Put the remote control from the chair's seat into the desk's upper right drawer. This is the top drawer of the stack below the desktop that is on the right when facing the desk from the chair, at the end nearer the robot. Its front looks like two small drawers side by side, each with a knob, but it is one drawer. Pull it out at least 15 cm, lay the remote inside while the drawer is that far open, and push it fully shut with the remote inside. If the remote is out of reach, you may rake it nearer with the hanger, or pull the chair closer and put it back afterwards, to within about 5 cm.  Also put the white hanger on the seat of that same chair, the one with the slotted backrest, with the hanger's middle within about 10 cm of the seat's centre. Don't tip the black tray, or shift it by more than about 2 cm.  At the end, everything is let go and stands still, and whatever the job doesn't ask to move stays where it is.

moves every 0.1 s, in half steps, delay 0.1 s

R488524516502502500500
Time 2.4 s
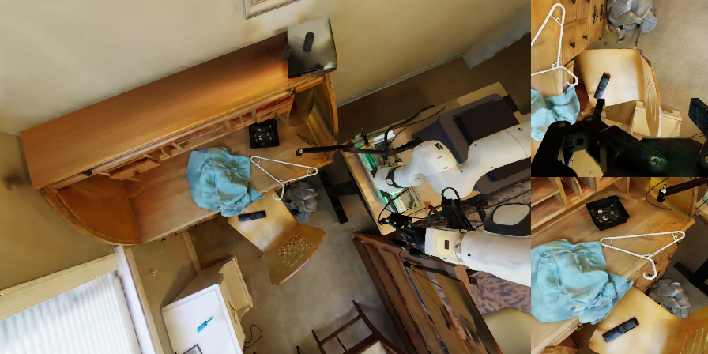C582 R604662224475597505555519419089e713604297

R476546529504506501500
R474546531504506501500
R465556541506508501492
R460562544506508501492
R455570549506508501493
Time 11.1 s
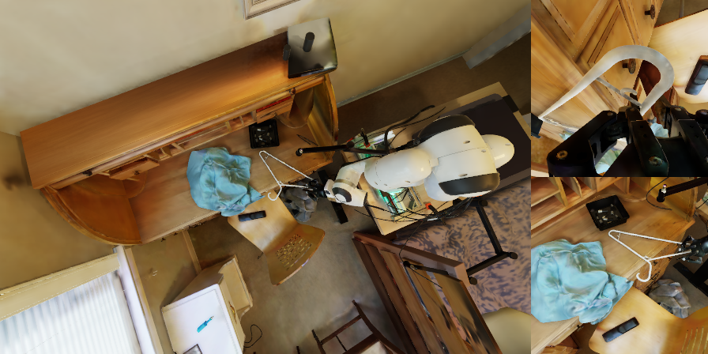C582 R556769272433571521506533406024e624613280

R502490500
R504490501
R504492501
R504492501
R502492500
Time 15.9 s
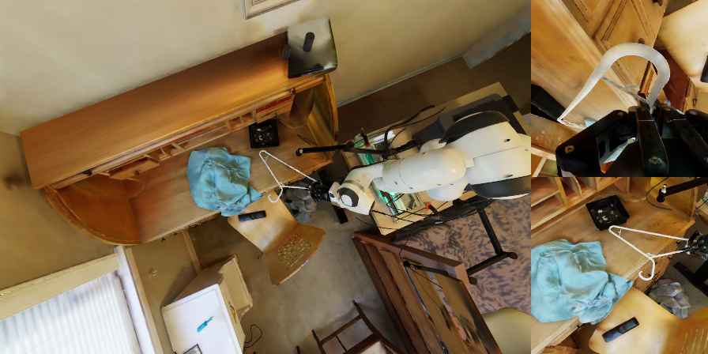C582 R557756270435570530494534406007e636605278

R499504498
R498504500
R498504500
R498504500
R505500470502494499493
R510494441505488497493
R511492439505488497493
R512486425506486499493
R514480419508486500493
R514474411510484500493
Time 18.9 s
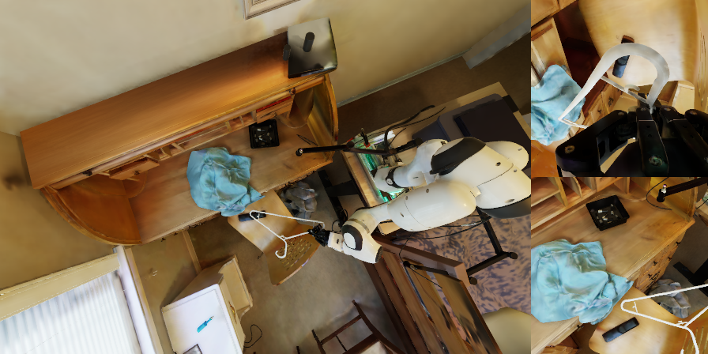C582 R556751210444582511538537415007e632610266

R426556482489500477493
R426558476487500476493
R416558473486500474493
R431548479488500481493
R429554479487500476493
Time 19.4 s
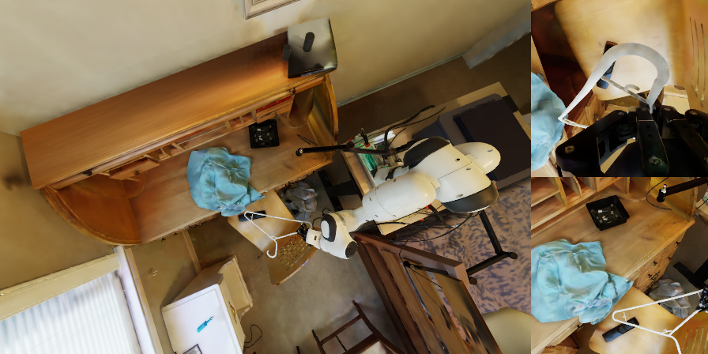C582 R542758208458591505542524412007e620619269

R430560477484498471493
R432558475484498471493
R441564481479498468493
R455570489474498463493
R495568503471496460493
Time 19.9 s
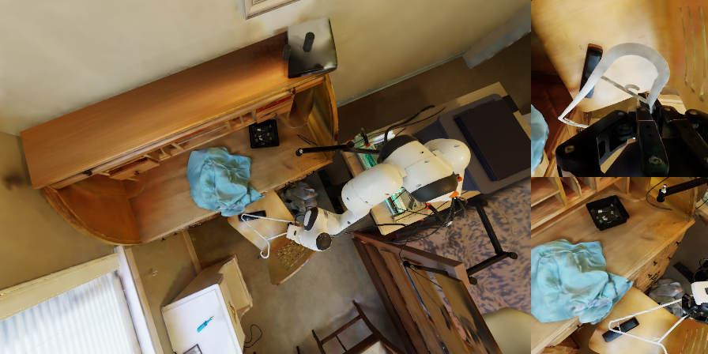C582 R530765207475596493545506411007e609631277

R526564512467496459493
R553554519470494462493
R564542518475494469493
R571532511481494475493
R571524505487494478493
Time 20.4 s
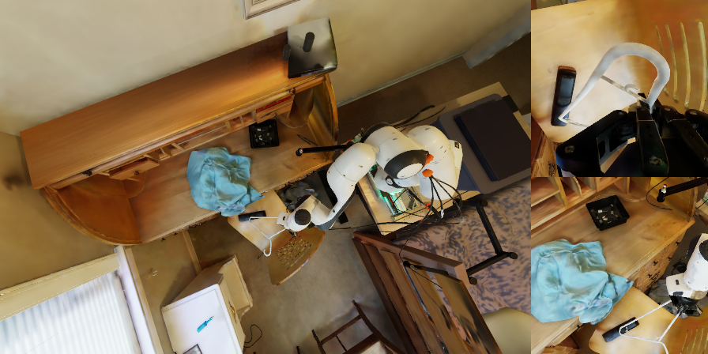C582 R532773212495596473545478413007e603643294

R566518498490494481493
R560516498494496484493
R554516499496496485493
R551516502497496487493
R549516502497496487493
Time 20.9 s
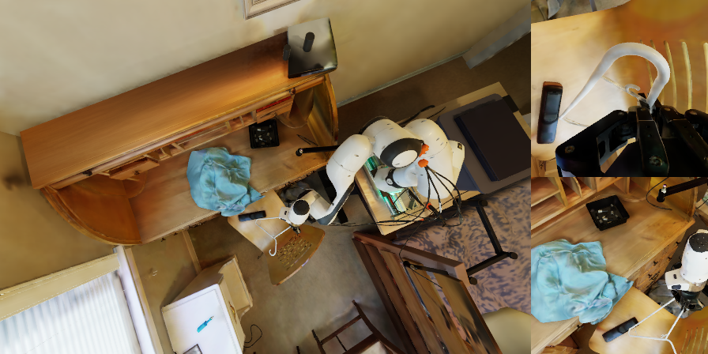C582 R538774213502594465544468416007e603646302

R549516502497496487493
R547516501497496487493
R543514500499496487493
R537514499500496490493
R534512496502496490493
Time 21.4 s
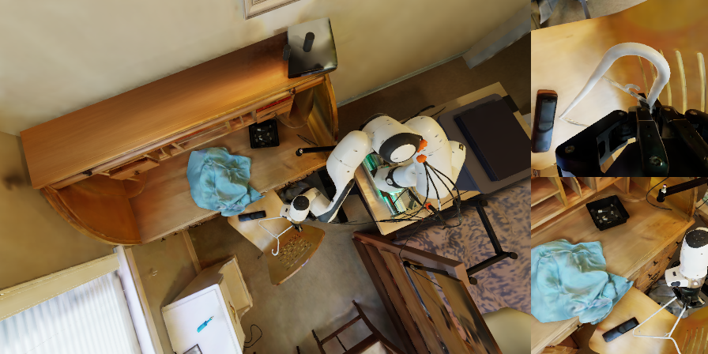C582 R541775215505592462544464418007e604647306

R532512494504496493493
R532512494504496493493
R531512493504496493493
R526510496504496493493
R515508497
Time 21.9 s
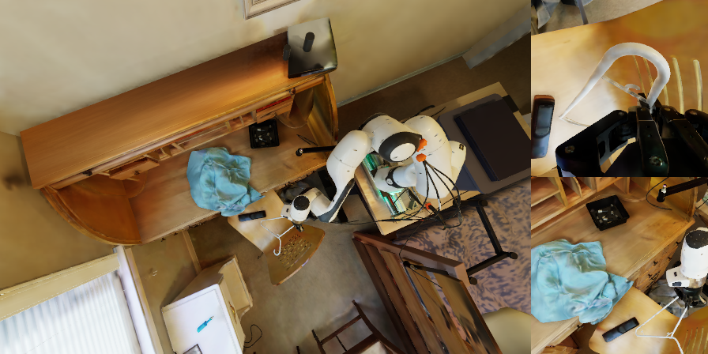C582 R544775214507592462544463418007e604647307

R505504497
hold
hold
R496500501
R496500501
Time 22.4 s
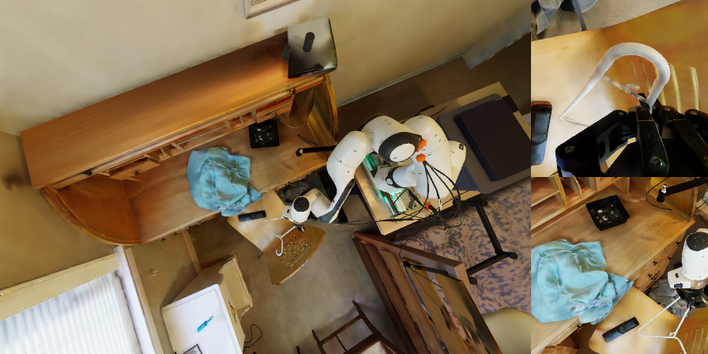C582 R546776214510592463544463418007e604647306

R495500503
R495500503
R495502503
R496502501
hold
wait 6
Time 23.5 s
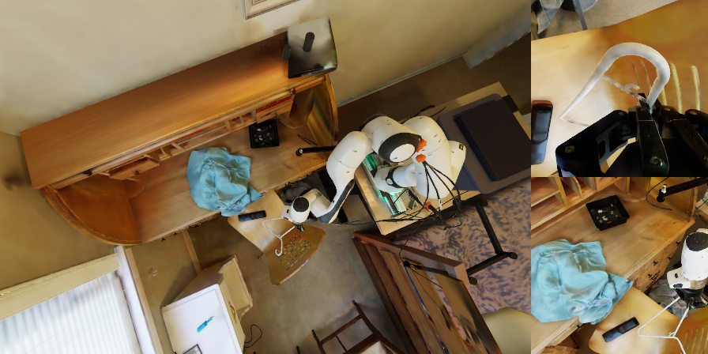C582 R545776214509592463544463418007e603648306

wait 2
R500518500
R501536502
R501552502
R498562500
R494552509
R491538520
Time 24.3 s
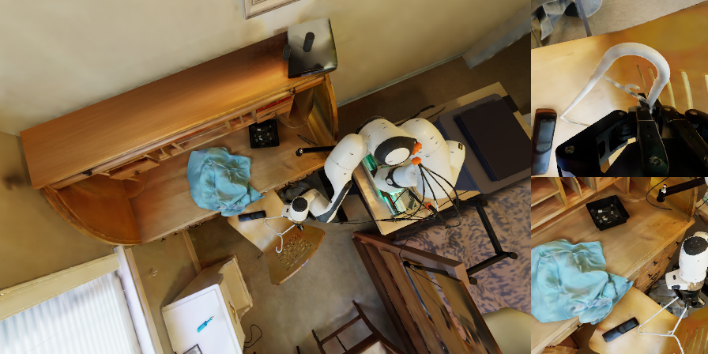C582 R546783216511593465543464417007e602650305

R490520533497498505493
R488506542499496506493
R491502535499498506493
R493498535
R496496534
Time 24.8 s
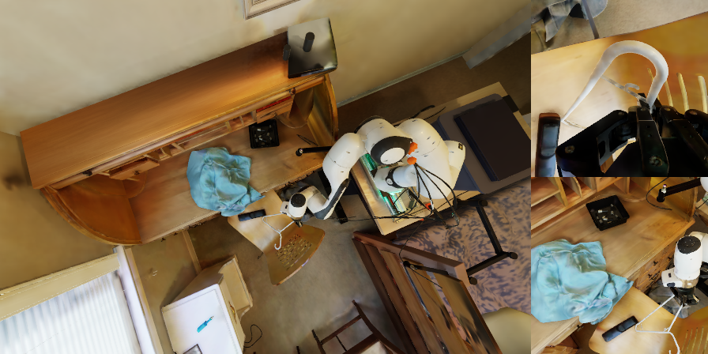C582 R545787220511593465542464417007e602653306

R500496535497496503493
R501494529497496503493
R506494526
R509494523
R511492523
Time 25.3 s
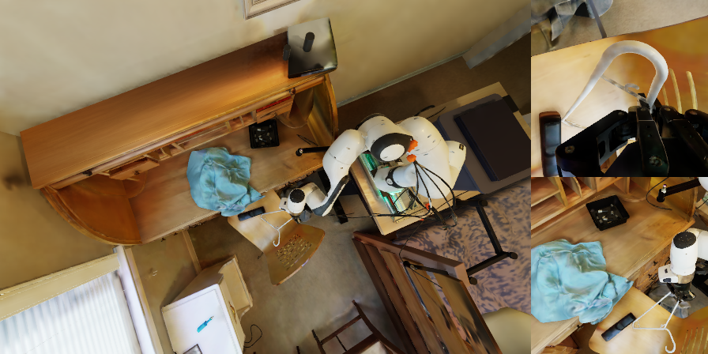C582 R543787225509593465542464417007e603653309

R511492523
R511492523
R512492517
R514490512
R515490508
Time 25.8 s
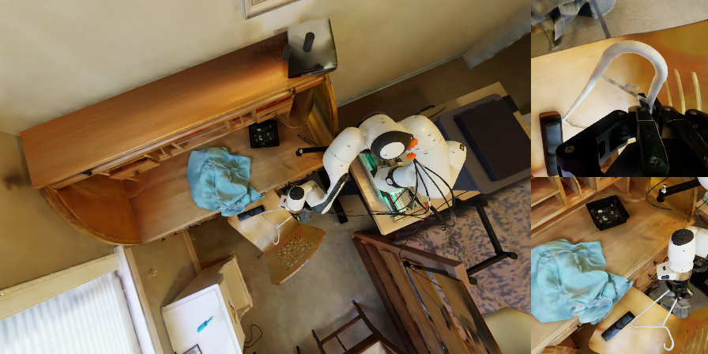C582 R542787228509593464542464417007e603653311

R515490506
R515490506
R515490506
R513490505
R509490504
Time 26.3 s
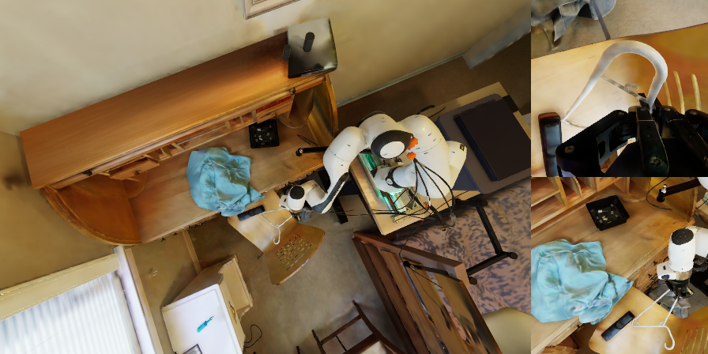C582 R543787228510593464543463417007e603653311

R505492503
R501494502
hold
hold
hold
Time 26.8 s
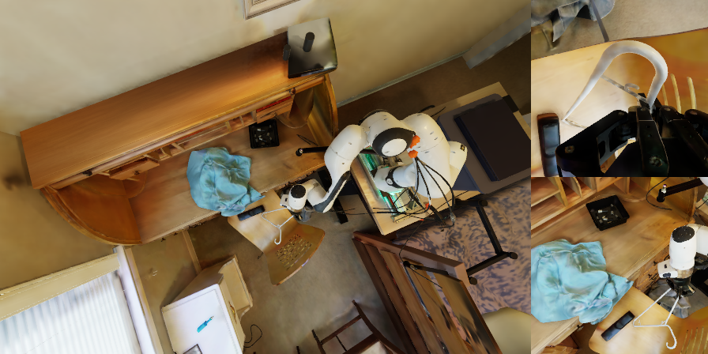C582 R545786229510593463544463418007e604652313

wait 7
R494502515500498502493
R490502533497496503493
R486498548
R482496557
R488468534
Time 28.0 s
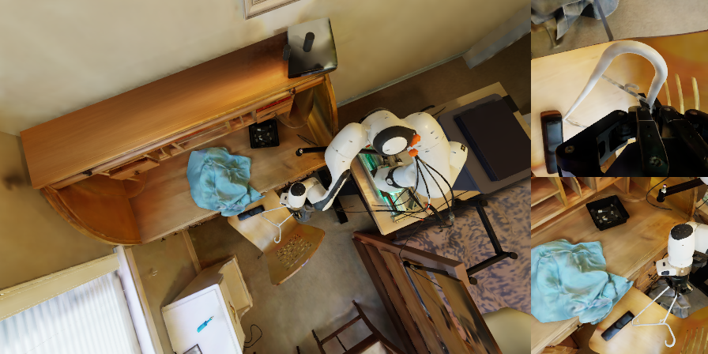C582 R543786233509593464545464419007e605651314

R492440506
R475428484502490500493
R459428476508484502493
R434452482514478501493
R415480487516476504493
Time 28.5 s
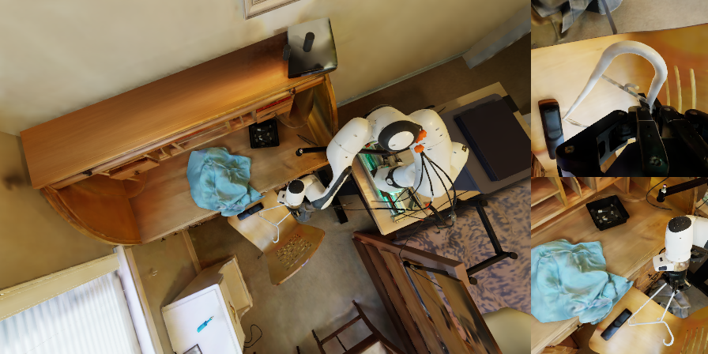C582 R538777234508593465550466420007e607648315

R402500488517474504493
R420512491512478503493
R416524492512478501493
R411530493510476500493
R399536494512474503493
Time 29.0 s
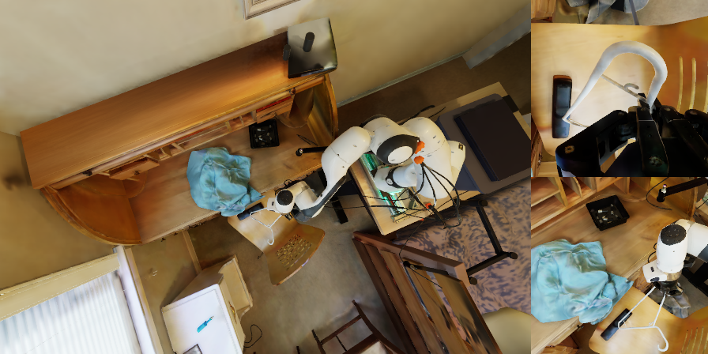C582 R524774233508597478562477425007e602649304

R413534493510480502493
R412534491510480502493
R415534494512478503493
R415534496512478503493
R422532498510480502493
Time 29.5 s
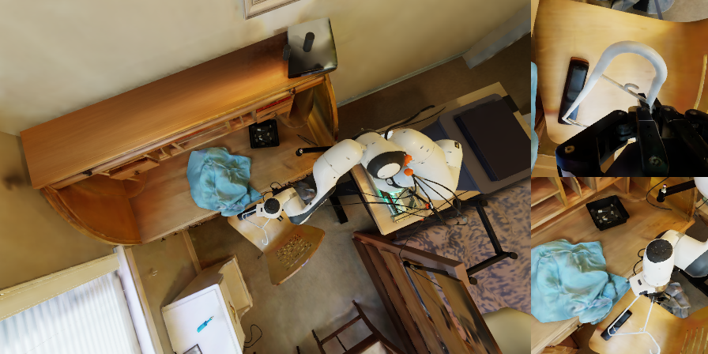C582 R510776232507599487573485433007e598658294

R435532498508484502493
R444532501506488499493
R454530503504490499493
R460528505504492499493
R464526504504492499493
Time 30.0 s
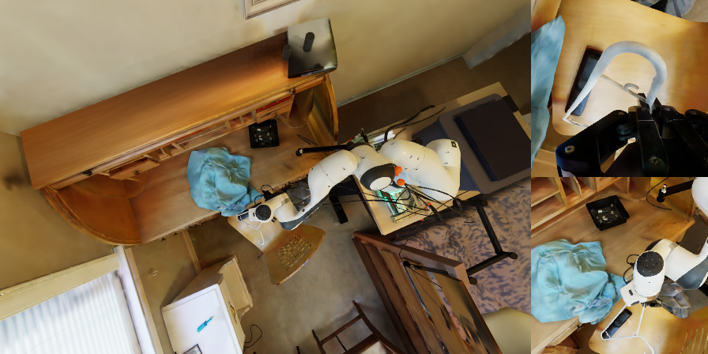C582 R500778231506600492578490439007e595666284

R468526505504492499493
R470524503504492499493
R472524504502492500493
R476524505
R484522506
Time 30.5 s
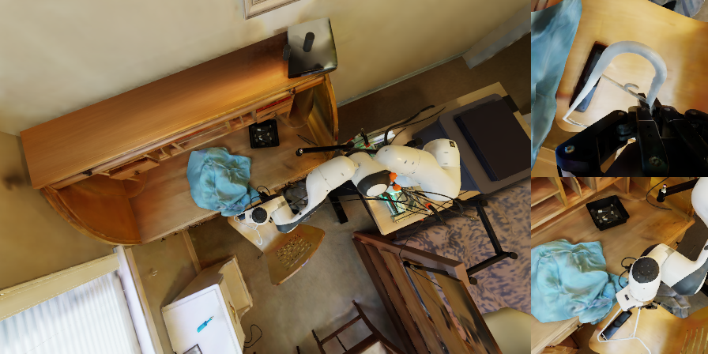C582 R496779230506600495581493442007e595671279

R489522510
R494520509
R496520509
R496518507
R495516505
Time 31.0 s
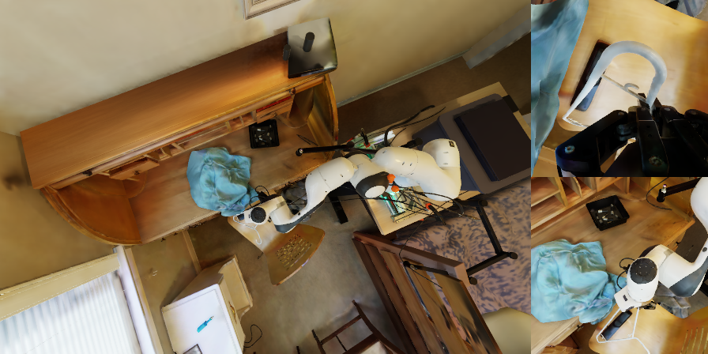C582 R495780231506600495582493443007e595674278

R495510503
R496504501
hold
R500496500
R500496498
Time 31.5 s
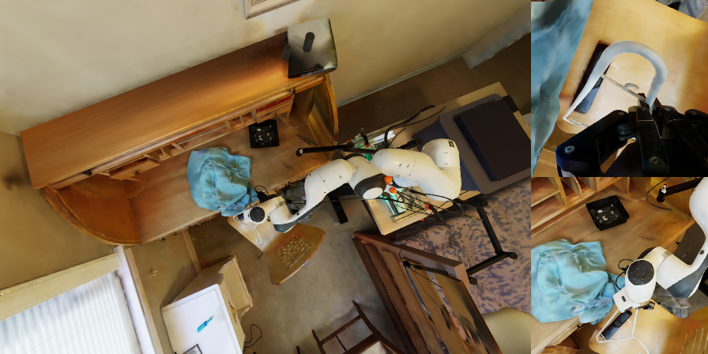C582 R494782231506600496582493443007e595677277

R502496499
R504498499
R504498499
R504498499
R504498499
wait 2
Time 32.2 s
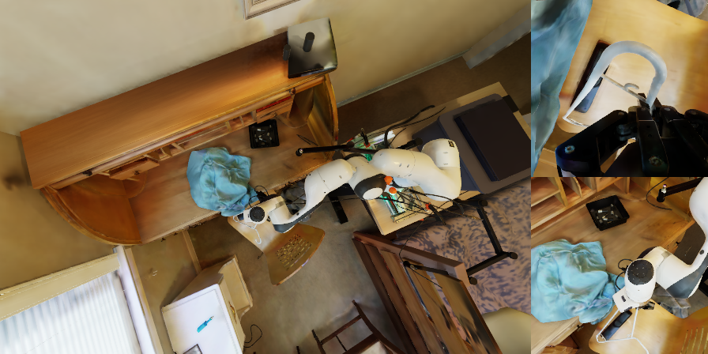C582 R494782231506600495582492443007e595677276

hold
R497512495508504500493
R492526490513508499493
R490540489512508501493
R487552486508510502493
R501546494505512497493e512562458
R516532504504518493493
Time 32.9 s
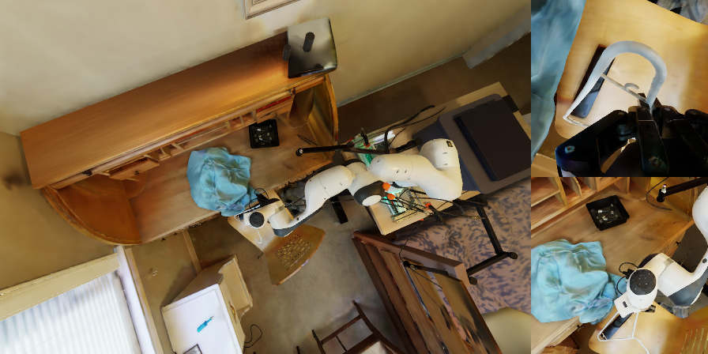C582 R495786230508600500582494442007e596681271

R524510512505518489493
R534492514508520485493
R538484522509516482493
R541480526509514480493
R538484538508504485493
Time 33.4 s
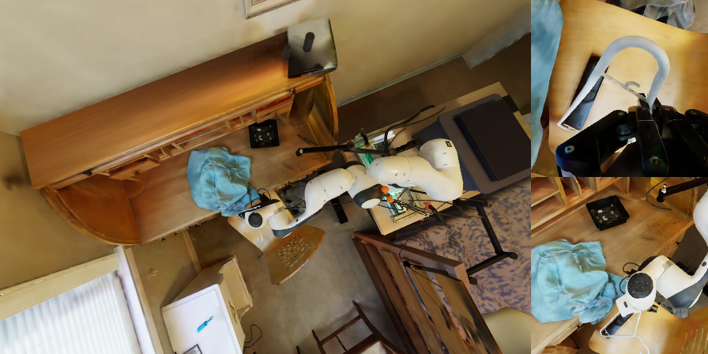C582 R500787231516599502577489437007e596683269

R536494546506496491493
R529500540503494495493
R532502545503490497493
R528504544504486499493
R529504540504484501493
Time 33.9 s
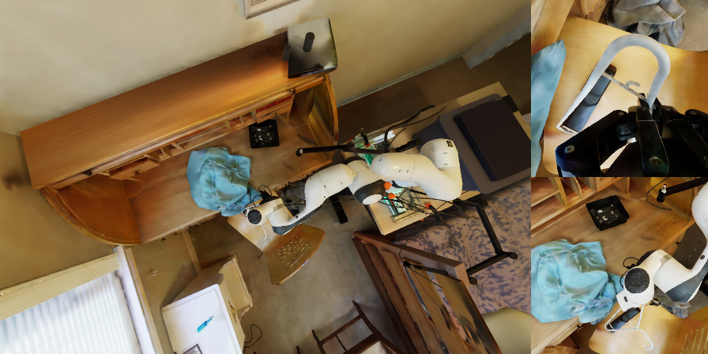C582 R505785237522598504577485438007e596678273

R525504531503486503493
R522502526503488503493
R521502524503490503493
R519502523503490503493
R517502525501490502493
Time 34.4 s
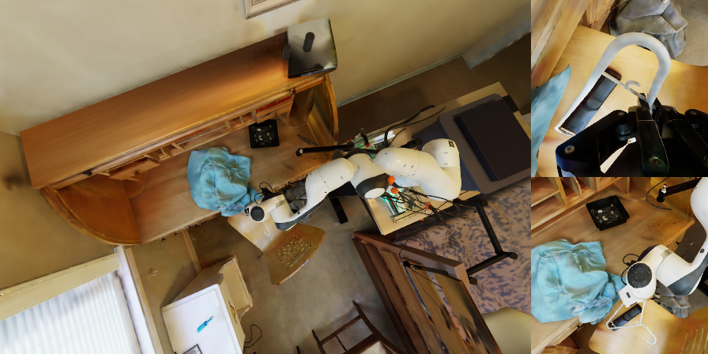C582 R508786241522597506581485443007e595672279

R517502525501488502493
R513502522501490502493
R509500515501492504493
R506500508503494505493
R505500505503496505493
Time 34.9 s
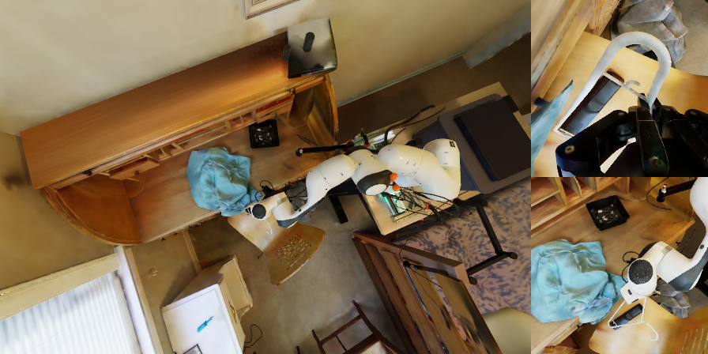C582 R510786244522597507583485447007e595670282

R503500503
hold
hold
hold
hold
